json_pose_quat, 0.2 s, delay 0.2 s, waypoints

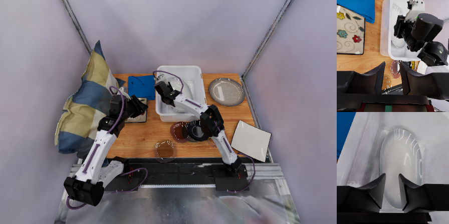R 490 40 114, 84 -2 -55, 22 -90 37, 35. L 283 182 256, 79 -36 -49, 4 -77 63, 35. Camera -168 54 963, 51 -1 -86, 0 -100 1
{"right": {"position": [0.490, 0.040, 0.114], "rotation": [0.114, 0.859, 0.191, 0.461], "gripper": 0.035}, "left": {"position": [0.283, 0.182, 0.256], "rotation": [0.294, 0.846, 0.167, 0.411], "gripper": 0.035}}

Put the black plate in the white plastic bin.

{"right": {"position": [0.447, -0.013, 0.143], "rotation": [0.089, 0.891, 0.172, 0.410], "gripper": 0.036}, "left": {"position": [0.263, 0.125, 0.222], "rotation": [0.294, 0.830, 0.194, 0.432], "gripper": 0.034}}
